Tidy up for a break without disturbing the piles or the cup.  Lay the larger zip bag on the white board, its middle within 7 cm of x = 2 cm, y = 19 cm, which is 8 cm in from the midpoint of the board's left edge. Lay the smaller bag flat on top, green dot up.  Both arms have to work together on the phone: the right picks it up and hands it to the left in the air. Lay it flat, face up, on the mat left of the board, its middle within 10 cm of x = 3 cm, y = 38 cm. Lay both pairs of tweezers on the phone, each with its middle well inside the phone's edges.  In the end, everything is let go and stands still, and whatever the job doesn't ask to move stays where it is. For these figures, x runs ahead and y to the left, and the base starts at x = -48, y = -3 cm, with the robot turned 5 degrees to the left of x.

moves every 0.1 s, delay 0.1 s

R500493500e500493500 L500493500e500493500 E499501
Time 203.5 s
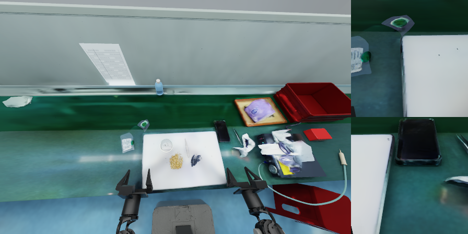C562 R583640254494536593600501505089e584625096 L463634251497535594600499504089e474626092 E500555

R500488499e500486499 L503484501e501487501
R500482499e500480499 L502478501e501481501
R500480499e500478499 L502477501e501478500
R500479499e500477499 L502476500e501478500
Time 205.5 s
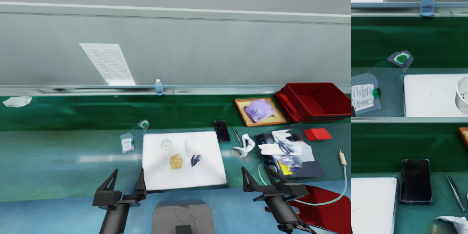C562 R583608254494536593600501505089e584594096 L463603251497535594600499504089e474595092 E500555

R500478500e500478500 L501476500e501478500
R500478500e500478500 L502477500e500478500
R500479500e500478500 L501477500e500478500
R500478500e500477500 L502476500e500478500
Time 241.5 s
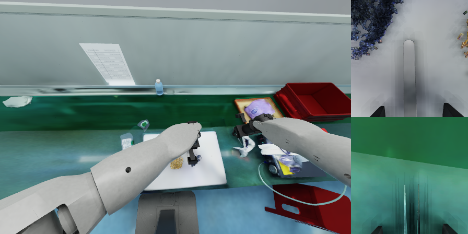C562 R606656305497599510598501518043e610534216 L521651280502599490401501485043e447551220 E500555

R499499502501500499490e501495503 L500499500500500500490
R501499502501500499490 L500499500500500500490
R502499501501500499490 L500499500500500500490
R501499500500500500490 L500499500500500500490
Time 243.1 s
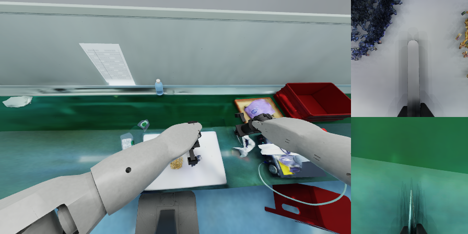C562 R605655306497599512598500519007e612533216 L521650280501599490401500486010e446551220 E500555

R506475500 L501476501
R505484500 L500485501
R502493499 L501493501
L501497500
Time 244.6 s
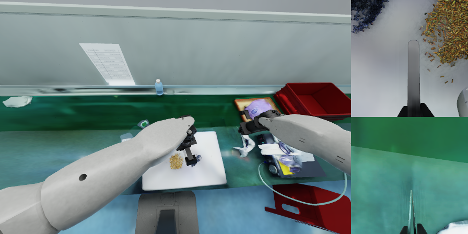C562 R606648305498599511598500518007e618529213 L512636278503600491405500469010e429553216 E500555

R502496504 L466491485500487498500
R503494507 L443496483500479501500
R502497503 L429495478500474500500e436503459
R502500498 L416504473499473502500e433500453
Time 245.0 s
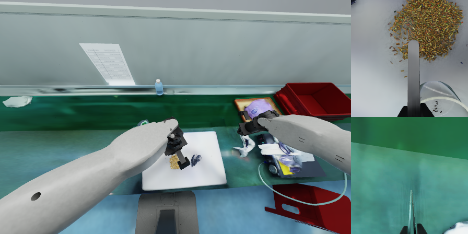C562 R605648305497599511598501518007e618528214 L500631274507599493414503449010e416555208 E500555

R501500497 L415506471499473502500e434496450
R501500498e503491506 L443504477499482501500e456495465
Re503491507 L445501478499482500500e458492464
R502495505 L440499479500478500500
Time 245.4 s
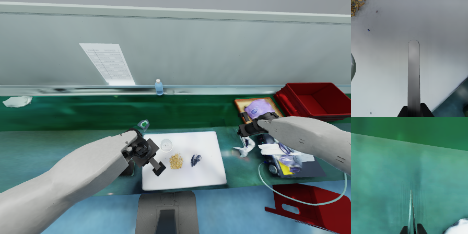C562 R605649303497599510598501518007e618527215 L472633264506600493434499425010e395554191 E500555

R501495506 L433498478500476500500
R493494497499498500500 L428507474499476502500
R485491492499496500500 L431512473498475502500
R468478491500492501500 L449521477498476501500
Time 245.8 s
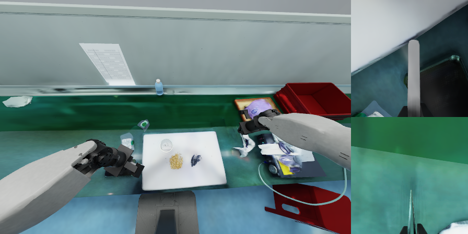C562 R605646306498599512598500520007e620525216 L448633257509600497464501407010e381549176 E500555

R456470487499490501500 L463528481499476500500
R446469484499488501500e516479498 L480535484499479499500
R443472484499487501500e511482503 L487537486498481499500
R437480486500486501500 L494531490498487500500
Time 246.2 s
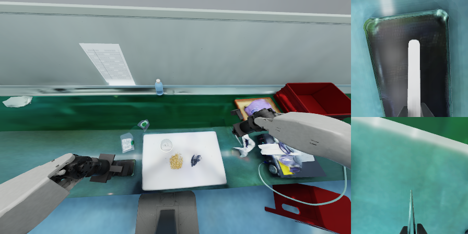C562 R588636299496599510594500534007e625520214 L432643252509600501496501400010e377548164 E500555

R435487488501486501500 L500523493499493500500
R430497483499486501500 L502513498
R426501479498486501500 L502506502
R425502479499486501500 L501501503501500499516
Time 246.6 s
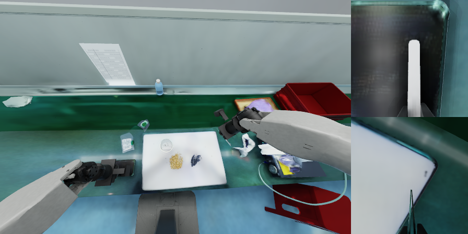C562 R564630295495599511586499551007e623520217 L431652248509600499506499400010e381551161 E500555

R425501479499486502500e478505523 L501500502501500499516
R427501480499486501500e476503527 L501499501500500500511
R428499483499486501500
R426493492501486501500 L501494501
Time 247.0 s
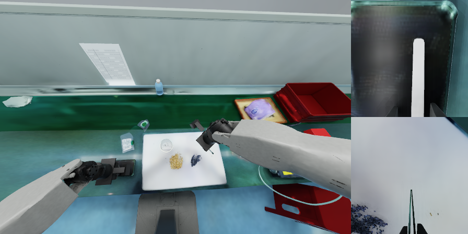C562 R537633284493599507575500566007e614525223 L431652249509600500507500400024e382551161 E500555

R426496486500485501500 L501489501
R427500478498485501500 L496480503500497499500
R428500478498486501500 L492473506500494498500
R428500479499486501500 L475475513501486498505
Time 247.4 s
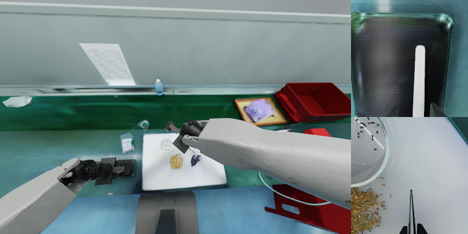C562 R510631281491599508561499579007e600529231 L432647251511599501509500400024e381551161 E500555

R428500480500485502500 L466481514501480497505
R429497486502486504500 L462486514501476495515
R430497487503486505500 L461490514501474495512
R431499483502486506500 L461492515501473495519
